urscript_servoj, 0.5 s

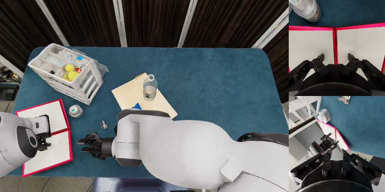R joints 5 24 38 -142 131 133 -91, 304 221 110, 8 94 -34, -65 -21 -73, 36. L joints 20 12 5 -156 -8 170 62, 364 427 26, 4 1 -100, -96 -27 -4, 85. Camera 237 -28 856, 35 -1 -93, -2 -100 0
servoj([0.0921, 0.4104, 0.6687, -2.4819, 2.2882, 2.3289, -1.5942]) # right
rq_move(148) # right
servoj([0.3458, 0.2098, 0.0818, -2.7219, -0.1399, 2.9677, 1.0760]) # left
rq_move(1) # left

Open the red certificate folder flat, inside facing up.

servoj([0.0913, 0.4021, 0.6687, -2.4858, 2.2837, 2.3267, -1.5893]) # right
servoj([0.3241, 0.2726, 0.0968, -2.6836, -0.1316, 2.9510, 1.0418]) # left
